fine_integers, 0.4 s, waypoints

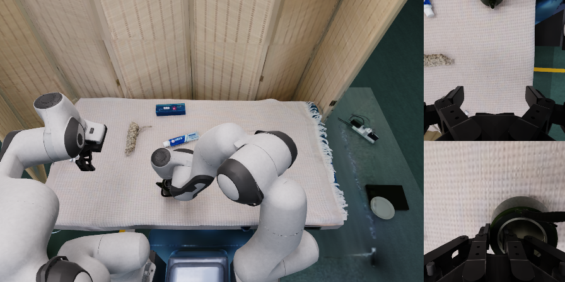R 377 121 69, 23 1 -97, -97 1 -23, 16. L 332 371 325, 3 0 -100, -100 2 -3, 85. Camera -123 -46 1156, 54 -1 -84, 1 -100 2
37733,12083,6932,-20893,21015,-2250,1557,33183,37070,32524,-21778,22319,-388,8497

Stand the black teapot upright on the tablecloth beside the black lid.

37488,11783,10401,-21124,21054,-2242,0,33156,37064,32512,-21778,22321,-391,8498
